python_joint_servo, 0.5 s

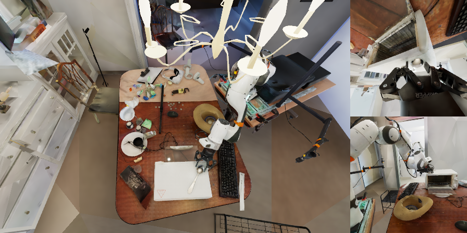R joints 25 50 6 -90 -8 184 1, 737 434 215, 58 38 -72, -55 83 0, 58. Camera 991 578 1195, -24 -49 -84, -90 43 0
arm.servo_j([0.430, 0.872, 0.100, -1.563, -0.136, 3.204, 0.015])
arm.gripper.move(0.058)

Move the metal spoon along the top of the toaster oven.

arm.servo_j([0.440, 0.889, 0.094, -1.538, -0.139, 3.204, 0.013])
arm.gripper.move(0.057)
